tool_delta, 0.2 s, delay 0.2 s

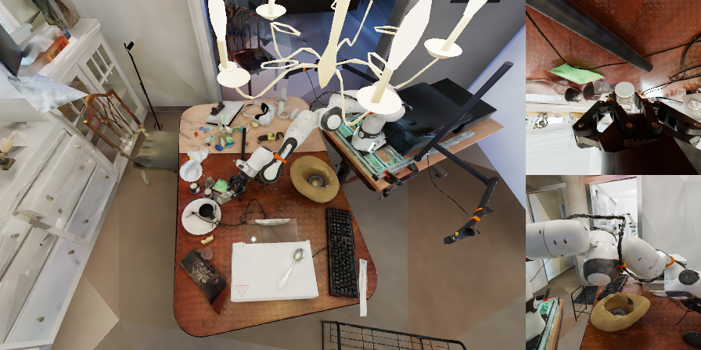R -190 1130 606, -63 62 -47, 61 1 -79, 44. Camera 1195, 0 84 55, 100 0 0

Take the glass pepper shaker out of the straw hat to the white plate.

R501500502500500501461
